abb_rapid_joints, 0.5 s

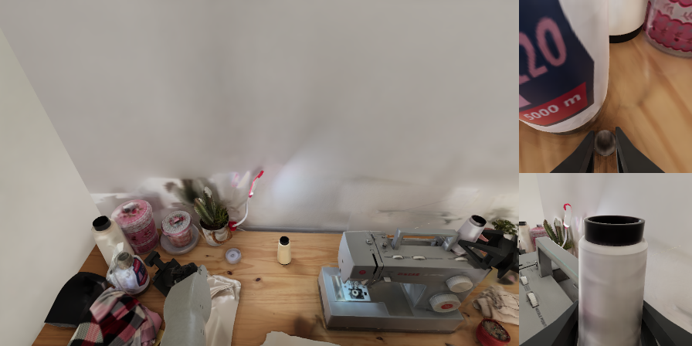R joints -4 -68 23 75 -71 22 56, 583 -483 334, 64 77 -1, 77 -64 0, 45. L joints 18 -5 14 -56 21 2 -53, 638 420 33, 32 75 -58, 92 -39 0, 17. Torso joints -150. Base. Camera 153 62 877, 79 0 -61, 1 -100 1
T_ROB_R: MoveAbsJ [-4.0,-68.1,23.1,75.4,-71.3,22.0,55.6], vmax, fine, tool0;
T_ROB_R: g_MoveTo 44.7;
T_ROB_L: MoveAbsJ [17.5,-4.5,14.4,-56.0,20.5,2.4,-53.0], vmax, fine, tool0;
T_ROB_L: g_MoveTo 16.9;
Set_torso [-150.0];
Set_base [0.0,0.0,0.0];

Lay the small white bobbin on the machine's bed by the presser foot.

T_ROB_R: MoveAbsJ [-3.6,-68.4,23.1,75.8,-71.4,22.4,55.0], vmax, fine, tool0;
T_ROB_R: g_MoveTo 71.9;
T_ROB_L: MoveAbsJ [10.0,-6.7,10.8,-69.4,19.0,11.1,-50.1], vmax, fine, tool0;
T_ROB_L: g_MoveTo 1.8;
